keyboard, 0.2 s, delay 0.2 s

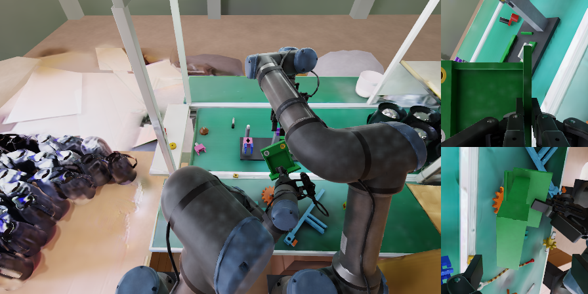R 226 646 618, -7 82 -57, 10 -56 -82, 88. L 259 760 502, 27 51 82, 42 70 -57, 10. Camera 914, -1 76 65, 100 1 0

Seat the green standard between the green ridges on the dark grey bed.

R> a1 f2 w1 k1 e1 L> x10
